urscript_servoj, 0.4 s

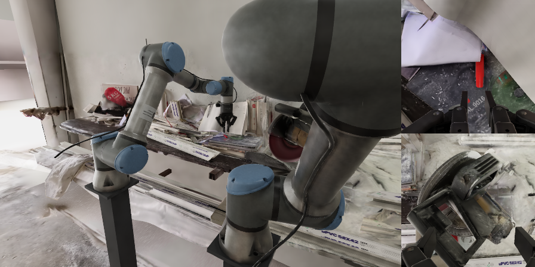R joints -73 -54 -112 -76 82 15, 377 -374 431, 49 0 -87, -2 -100 -2, 88. L joints -96 -122 -80 -68 90 -55, 671 98 123, 0 0 -100, 74 -67 0, 22. Camera -496 -484 501, 80 53 -29, 55 -84 0
servoj([-1.2813, -0.9430, -1.9508, -1.3222, 1.4352, 0.2677]) # right
rq_move(0) # right
servoj([-1.6836, -2.1332, -1.3923, -1.1854, 1.5730, -0.9615]) # left
rq_move(191) # left

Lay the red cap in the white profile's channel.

servoj([-1.6841, -2.1705, -1.3982, -1.1434, 1.5728, -0.9615]) # left
rq_move(192) # left
